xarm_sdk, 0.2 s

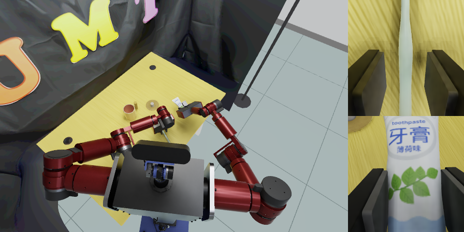R 583 -53 129, 54 42 -73, 62 -78 0, 32. L 444 63 33, 3 -1 -100, 57 -82 2, 26. Camera -141 -43 1209, 52 3 -85, 10 -99 2
right.set_servo_cartesian([583.5, -52.8, 128.5, 179.7, -43.2, 38.7])
right.set_gripper_position(347)
left.set_servo_cartesian([444.4, 62.6, 32.6, 178.7, -1.0, 34.9])
left.set_gripper_position(286)

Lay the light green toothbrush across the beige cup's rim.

right.set_servo_cartesian([583.4, -52.6, 128.5, 179.8, -43.2, 38.5])
right.set_gripper_position(287)
left.set_servo_cartesian([444.1, 61.8, 28.4, 178.7, -0.9, 34.9])
left.set_gripper_position(268)
